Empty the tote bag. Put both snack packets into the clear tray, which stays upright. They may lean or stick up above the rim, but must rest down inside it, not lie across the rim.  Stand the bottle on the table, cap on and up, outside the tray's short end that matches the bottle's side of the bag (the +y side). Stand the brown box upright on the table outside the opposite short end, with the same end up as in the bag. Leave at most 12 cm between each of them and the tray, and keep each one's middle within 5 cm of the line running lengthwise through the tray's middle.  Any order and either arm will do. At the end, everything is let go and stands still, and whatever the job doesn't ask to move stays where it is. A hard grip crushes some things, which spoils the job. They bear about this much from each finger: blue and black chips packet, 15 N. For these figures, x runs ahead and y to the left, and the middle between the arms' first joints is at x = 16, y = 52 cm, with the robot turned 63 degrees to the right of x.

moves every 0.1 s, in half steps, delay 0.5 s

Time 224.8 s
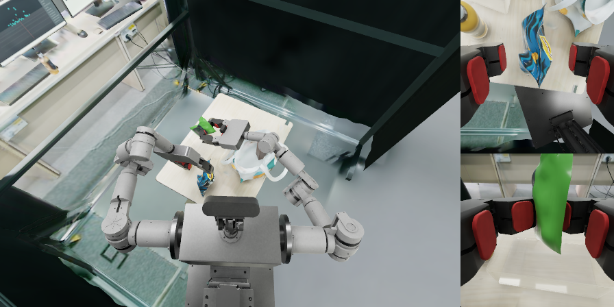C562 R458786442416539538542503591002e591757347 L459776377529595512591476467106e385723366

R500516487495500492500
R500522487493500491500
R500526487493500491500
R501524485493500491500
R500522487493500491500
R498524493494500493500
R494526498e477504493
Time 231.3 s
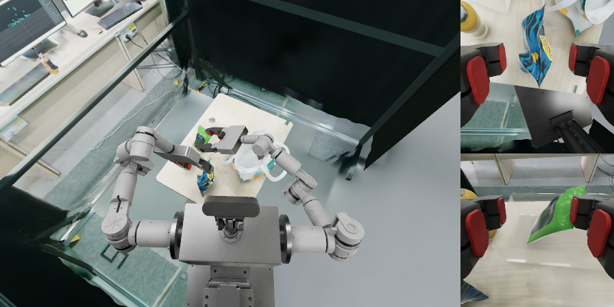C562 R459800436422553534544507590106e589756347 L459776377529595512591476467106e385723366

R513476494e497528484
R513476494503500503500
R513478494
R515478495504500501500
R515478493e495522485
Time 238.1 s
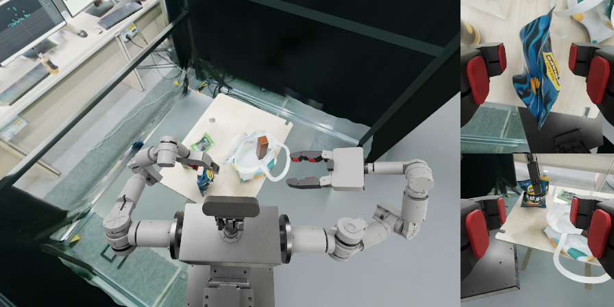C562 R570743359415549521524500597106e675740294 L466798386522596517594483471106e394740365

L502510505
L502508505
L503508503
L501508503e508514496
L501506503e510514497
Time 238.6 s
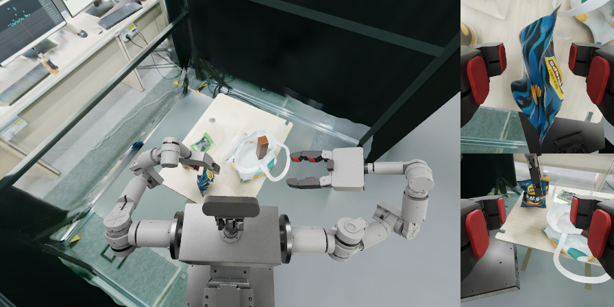C562 R570743359415549521524500597106e675740294 L467802387522596517594483471106e395744364

L500506500
L502504501
L501506503
L501506503
L501504503
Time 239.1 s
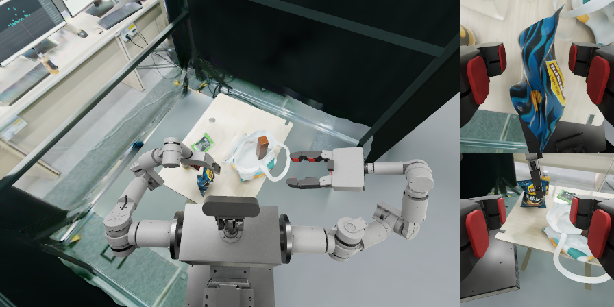C562 R570743359415549521524500597106e675740294 L468804388522596517594483471106e395746364

L501504503
L502504501
L502504501
L501504503
L501504503
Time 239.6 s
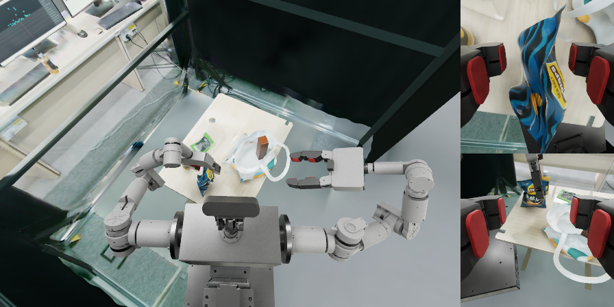C562 R570743359415549521524500597106e675740294 L468806389522596517594483471106e395747363

L502504501
L502504501
L499506502e508512496
L501504503e508512495
L500502500500500500495
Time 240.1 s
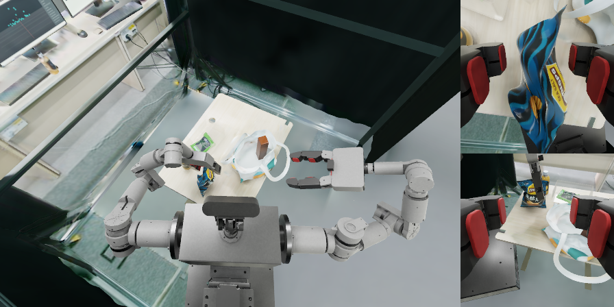C562 R570743359415549521524500597106e675740294 L468807389522596517594483471106e395748363

L500500500500500500495
L500500500500500500495
L500500500500500500495
L500500500500500500495
L500500500500500500495
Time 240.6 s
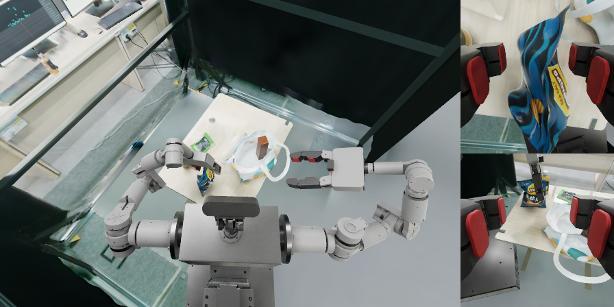C562 R570743359415549521524500597106e675740294 L468808389522596517594483471095e396749362

L500500500500500500495
L500500500500500500495
L500500500500500500495
L500500500500500500495
L500500500500500500495
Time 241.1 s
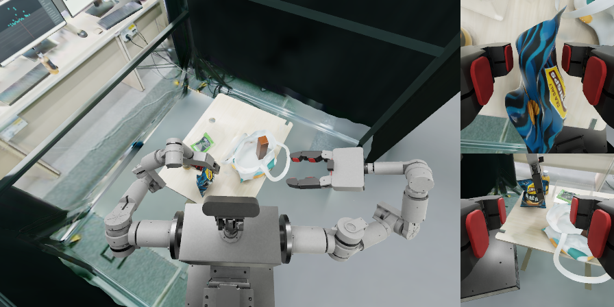C562 R570743359415549521524500597106e675740294 L468808389522596517594483471084e396749362

L500500500500500500495
L500500500500500500495
L500500500500500500495
L500500500500500500495
L500500500500500500495
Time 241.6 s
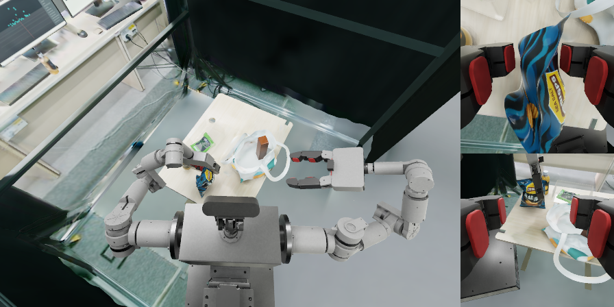C562 R570743359415549521524500597106e675740294 L468808389522596517594484471058e396749362

L500500500500500500495
L500500500500500500495
L500500500500500500495
L500500500500500500509
hold
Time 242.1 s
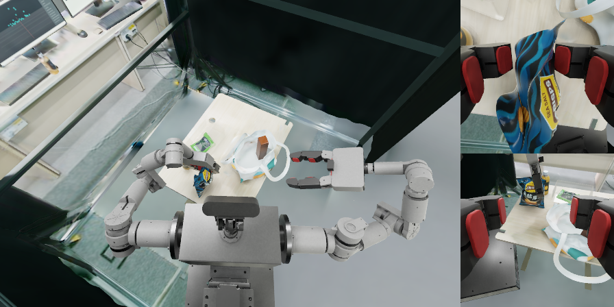C562 R570743359415549521524500597106e675740294 L468808389522596517594484471047e396749362

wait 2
L500488500
L500476500
L500472500
L500478500
L500478500
L501474498500500500495
L500472500500500500495
L500472500500500500495
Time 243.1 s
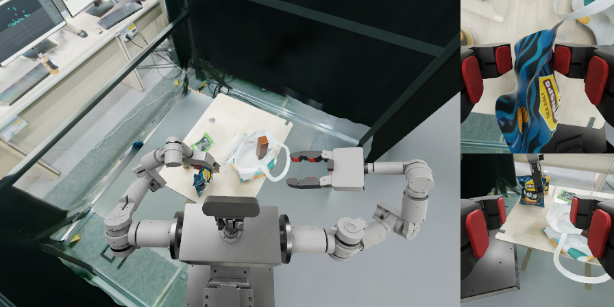C562 R570743359415549521524500597106e675740294 L468804390522596517594483471046e397747363

L500478500500500500509
L500480500e495474507
L500474500e495470507
L500470500
L500472500
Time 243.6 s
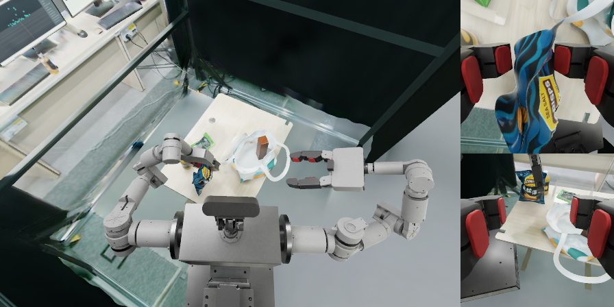C562 R570743359415549521524500597106e675740294 L468799389522596517594483470045e399743365

L500480500
L500480500
L500476500
L500472500
L500470500
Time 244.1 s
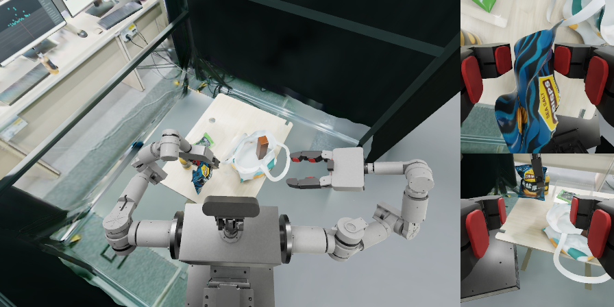C562 R570743359415549521524500597106e675740294 L468791389522596517594483470045e399736366

L500478500
L500490500500500500495
L500498500500500500495
L500500500500500500495
L500500500500500500509
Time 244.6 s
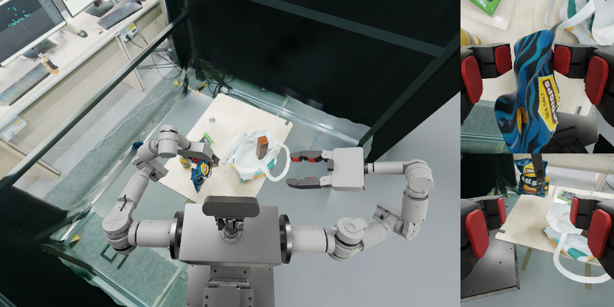C562 R570743359415549521524500597106e675740294 L468785389522596517594483470045e401731367

L505500508503500499500e502502501
L518494537508500496500e504502500
L531486576513498494500e511502500
L538478610520498493500e515504499
L533472639528496493500e516506497
L522466658533496497500e518506498
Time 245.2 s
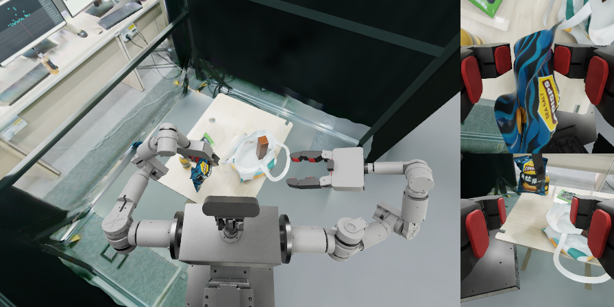C562 R570743359415549521524500597106e675740294 L468783390522596517594483471044e401729367

L503462668535498503500e520506497
L486458663538498508500e520506497
L475458647536498513500e518504498
L469462623529500515500e516502497
L469466593523500513500e511504498
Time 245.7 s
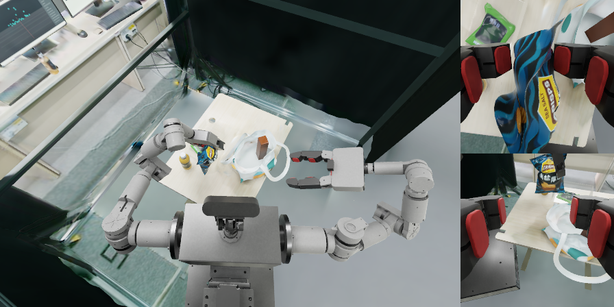C562 R570743359415549521524500597106e675740294 L477777420526589537594485469044e405730367

L480480552514500508500e507504498
L490492520505500504500e502502501
hold
hold
hold
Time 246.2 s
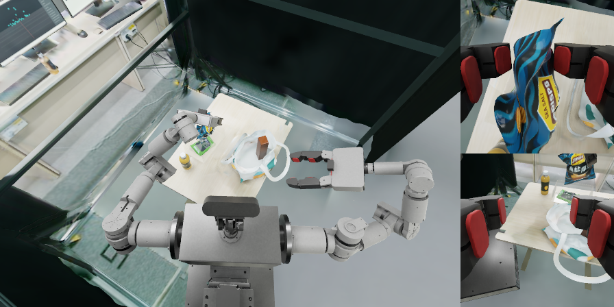C562 R570743359415549521524500597106e675740294 L470767456517578561595505468044e409731366

hold
L505512498500500500495
L508522495497498501495
L511524493497498501495
L511522493499500502509
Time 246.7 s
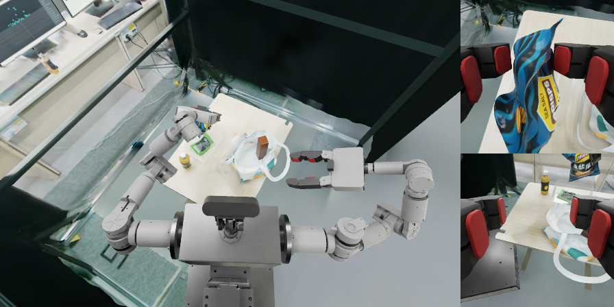C562 R570743359415549521524500597106e675740294 L469767458516577562594507468044e410732366

L505526498497500503500
L502528501494500504500
L502528501492500504500
L500528500492500504500
L503526499494500504500
L500526500494500504500
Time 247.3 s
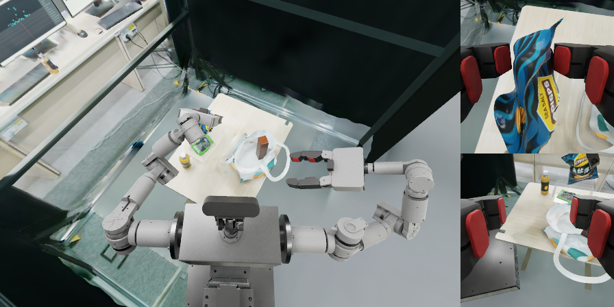C562 R570743359415549521524500597106e675740294 L471772457515578561594507468044e412733366

L500526500492500504500e499484502
L503518499e497486503
L500520500495500502500
L500524500494500504500
L503526499494500504500
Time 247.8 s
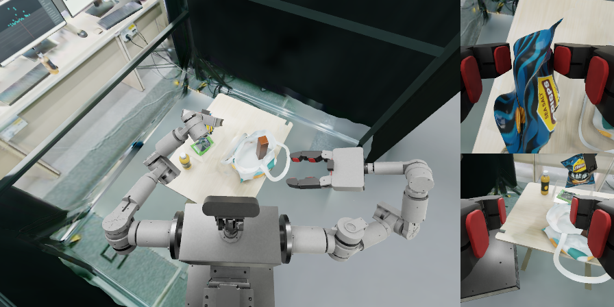C562 R570743359415549521524500597106e675740294 L471780457511582556594509468043e414732365

L500528500494500504500
L502526501494502504500
L502526501492500504500
L502524501494500504500
L500524500494500504500
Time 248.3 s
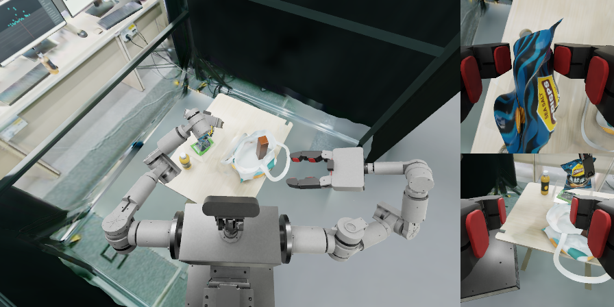C562 R570743359415549521524500597106e675740294 L471787457508586551594510468043e416729366

L500526500492500504500
L502526501494500504500
L503518499
L501510498e493494502
L500510500e490496503
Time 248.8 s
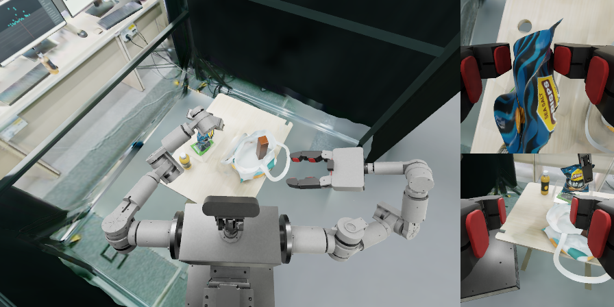C562 R570743359415549521524500597106e675740294 L471794457505589546594512467043e420726365

L500510500
L500506500500500500540
L500502500500500500540
L500500500500500500540
L500500500500500500538
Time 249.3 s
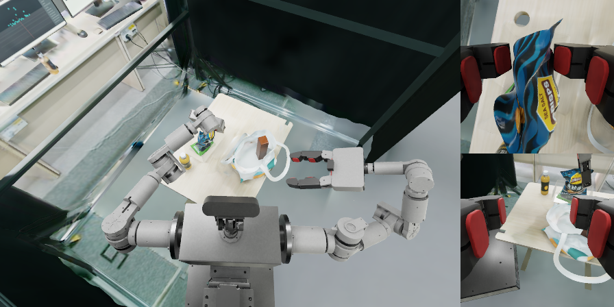C562 R570743359415549521524500597106e675740294 L472798456504590543593513466043e422724364

L500500500500500500519
hold
hold
hold
hold
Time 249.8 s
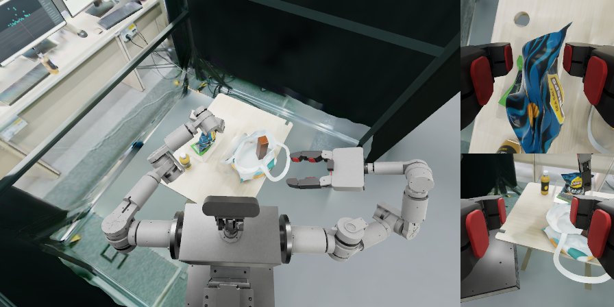C562 R570743359415549521524500597106e675740294 L472799457504590543593513466105e421724365

L500488496501500498500
L498478493503500497500
L496476492506500496500
L498482495
L498482493503500497500
L498476493505500498500
L496474492505500498500
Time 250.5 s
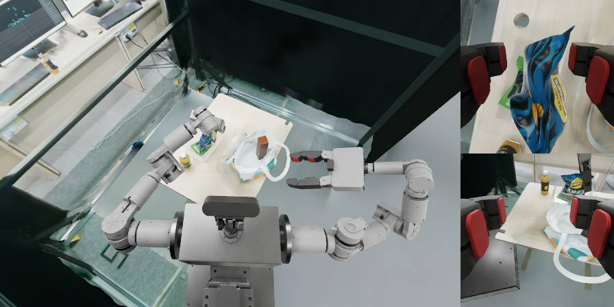C562 R570743359415549521524500597106e675740294 L473797457505589545593512465106e420725365

L496474492506500496500
L498474493506500496500
L496474494505498498500
L496484494
L498484495503500497500
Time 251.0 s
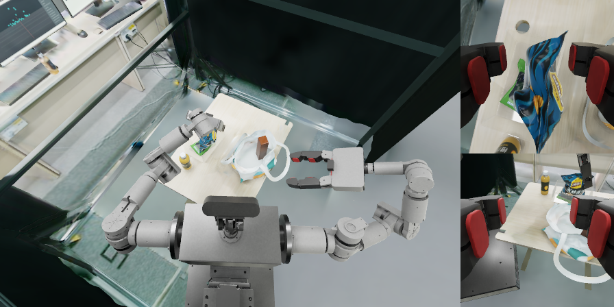C562 R570743359415549521524500597106e675740294 L472791455508587548593511466106e416728366

L498476493506500496500
L496474492506500496500
L496474492506500496500
L496474492506500496500
L496474494505500498500
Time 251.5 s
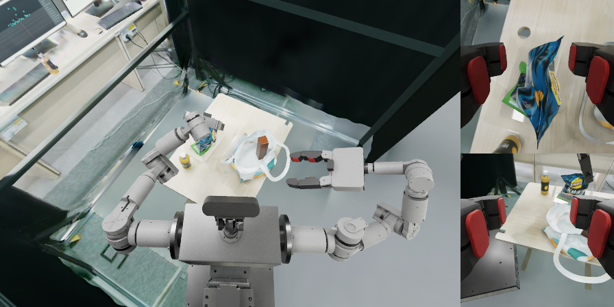C562 R570743359415549521524500597106e675740294 L472784453510585552594510467106e413729366

L496476494505500498500e503510499
L498476493505500498500e503512497
L496476494506498496500
L498474493506500496500
L499474491506500496500
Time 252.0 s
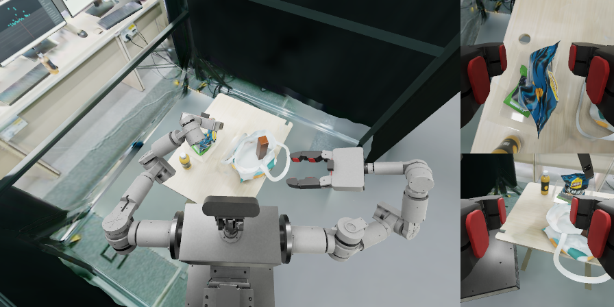C562 R570743359415549521524500597106e675740294 L471777451513581557594509467106e409732366

L496474492506500496500
L498476495
L499488497
hold
hold
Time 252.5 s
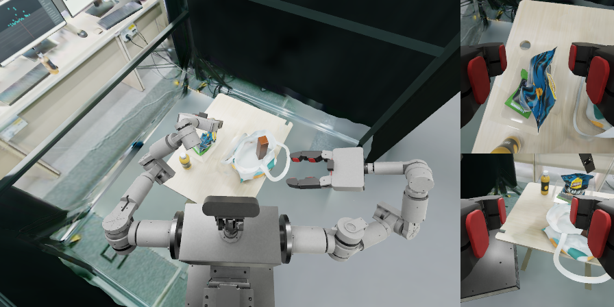C562 R570743359415549521524500597106e675740294 L471770449515578561594507467106e408733366

hold
L493502489498500499495
L489506477496500500495
L490506475496502500495
L493504480497500501495
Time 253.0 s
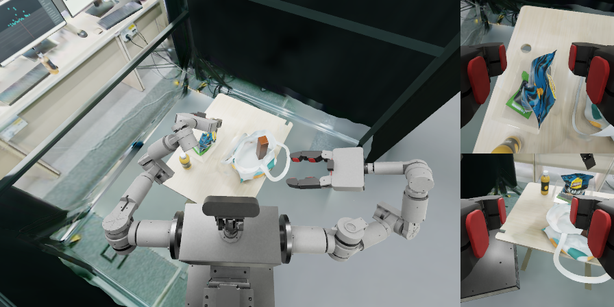C562 R570743359415549521524500597106e675740294 L470767448516576563594507467106e407733366

L491504479496500500495
L488506476494502500495
L488508474496502500495
L488506476496500500495
L490506475494500500495
L490506475496502500495
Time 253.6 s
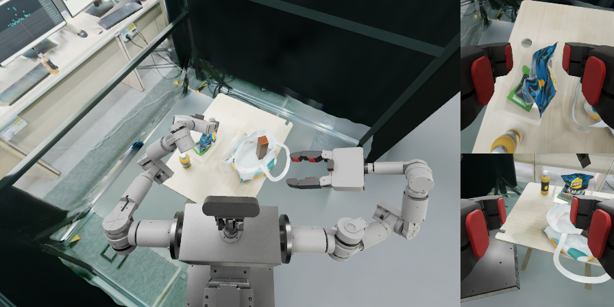C562 R570743359415549521524500597106e675740294 L467768443516578560594506467065e407734366

L491506479496502500495
L491506479496500500495
L489504477495500502495
L488504474495502502495
L488506474494502500495
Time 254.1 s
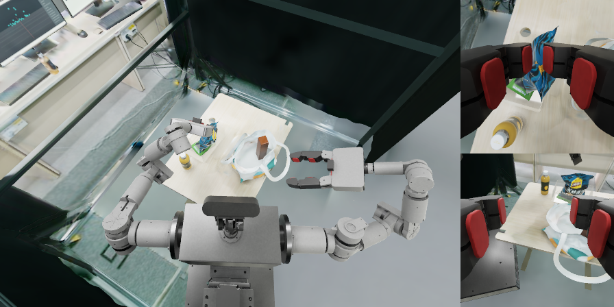C562 R570743359415549521524500597106e675740294 L465769437517581556594505466046e406734366

L488508474494500500495
L488506474496500500496
L490506475496502500495
L495504485496502500496e482490504
L493506485e478488502
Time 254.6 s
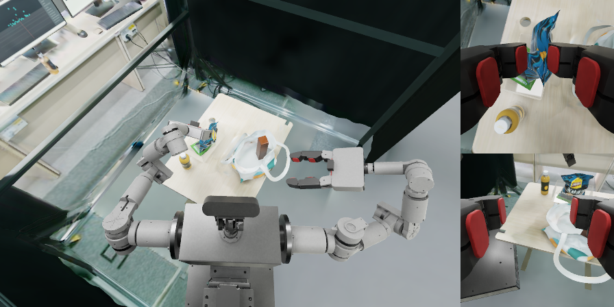C562 R570743359415549521524500597106e675740294 L462771430516584552593504465019e406735366

L491510478496500500500
L489512477493502502509
L489512477494502500500
L489510477496502500500
L489512477496502500500e480494501
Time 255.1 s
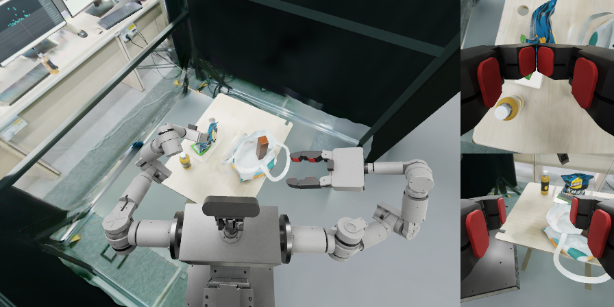C562 R570743359415549521524500597106e675740294 L459772424517586549593502464002e404735366

L491512478496500500496e478492502
L494518483495500502500
L498524489
L499526491496502500509
L496528492e479508499
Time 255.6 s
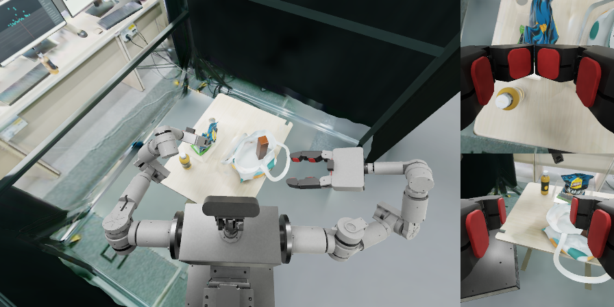C562 R570743359415549521524500597106e675740294 L456776418517588544593501463002e401735366

L498526493497502501500e477506498
L498524493
L498520493497502501500
L500516496
L501516498
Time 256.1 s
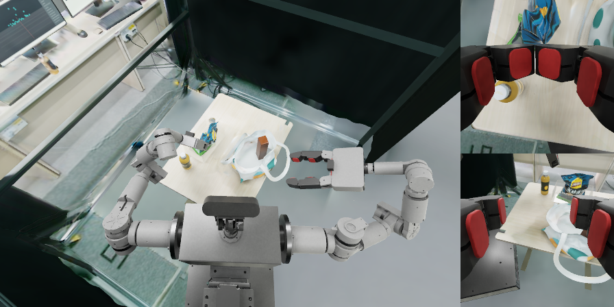C562 R570743359415549521524500597106e675740294 L455780415516590541593501462002e398736366

L500516500498502499500
L500516500e485500499
L500514500e487498500
L500512500
L502512501497500501500
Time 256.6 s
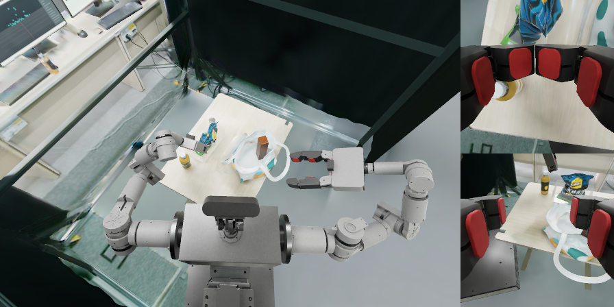C562 R570743359415549521524500597106e675740294 L455787413516591539592500461002e395739365

L502510501
L502508501
L500508500
L500508500
L500506500
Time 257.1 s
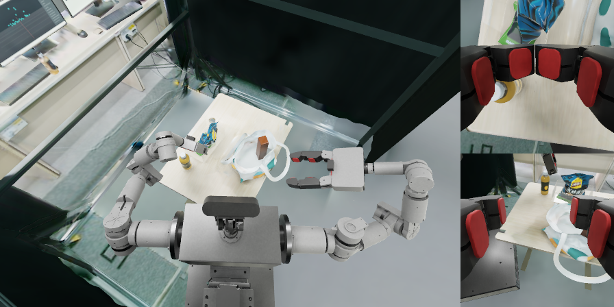C562 R570743359415549521524500597106e675740294 L455790413517591538592500460002e393740365

L500506500
L500504500
L500504500
L500504500
L500506500
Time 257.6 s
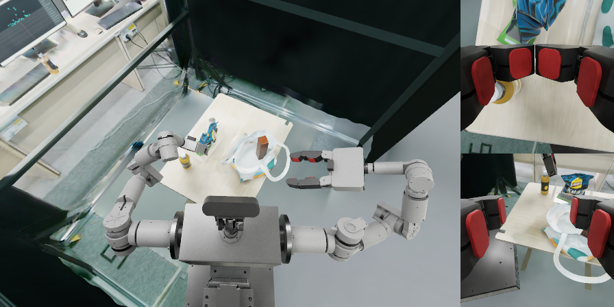C562 R570743359415549521524500597106e675740294 L455792414516592537592500461002e393741365

L500506500499502502500
L500504500
L502504501
L502506501
L500504500
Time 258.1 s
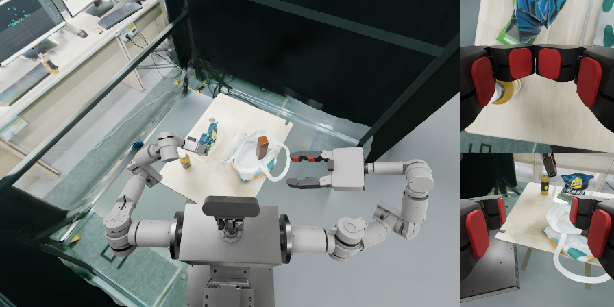C562 R570743359415549521524500597106e675740294 L455793413516592537592500461002e392742364

L500504500
hold
hold
hold
hold
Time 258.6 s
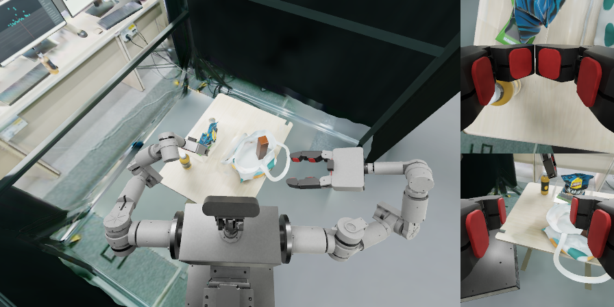C562 R570743359415549521524500597106e675740294 L456794414516592537591500460002e392743364

hold
L505504510
L512506519498500499500
L513504522
L513504522
L514500525
L512500519
L510496519e515506499
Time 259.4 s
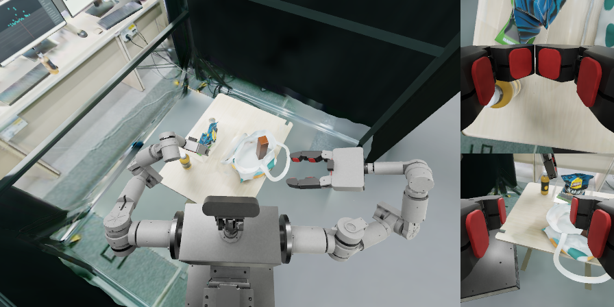C562 R570743359415549521524500597106e675740294 L456796415516592536591500460002e392743364

L509494521501502498500e518506498
L511492523503502497500
L511490521
L506494513
L505496510
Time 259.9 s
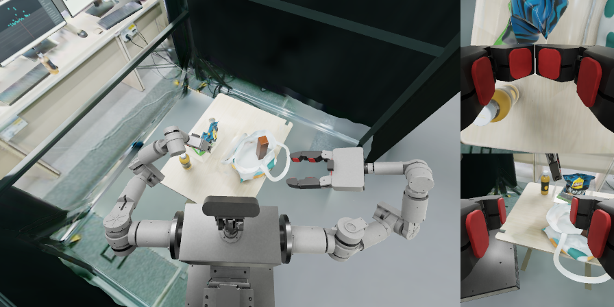C562 R570743359415549521524500597106e675740294 L459797420516592535591500459002e394741365

L507494515503500499500
L507492515e518506498
L508494514e520506497
L506494513
L504496512503500499500
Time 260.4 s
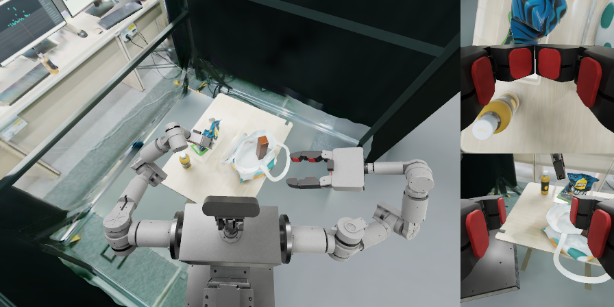C562 R570743359415549521524500597106e675740294 L461795425517592536591499459002e398741365

L505496510
L505498508
L505496508
L505496508
L504498506502500501500e511506498
